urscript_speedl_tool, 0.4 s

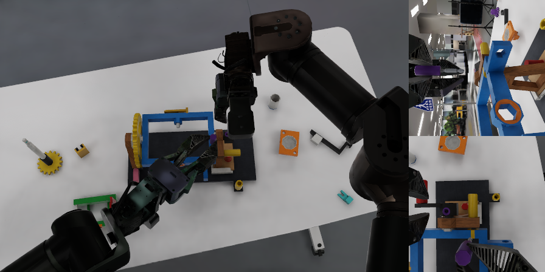R 64 906 400, 0 100 -3, -100 0 -4, 20. L 15 855 325, 64 26 72, -74 0 67, 14. Camera 1099, 0 93 37, 100 0 0

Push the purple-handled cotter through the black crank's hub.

speedl(in_tool([-0.001, -0.001, -0.025, 0.00, 0.00, 0.00]), a=5) # right
rq_move(200) # right
speedl(in_tool([0.000, 0.000, 0.000, 0.00, 0.00, 0.00]), a=5) # left
rq_move(254) # left
